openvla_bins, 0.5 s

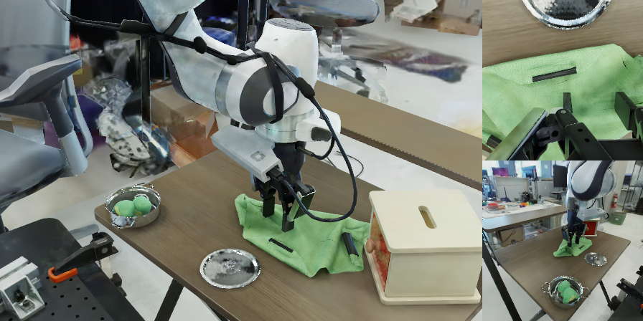R 63 100 1036, -3 87 50, -60 -42 69, 50. Camera 649, 0 -86 -51

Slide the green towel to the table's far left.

128 130 129 127 128 128 28
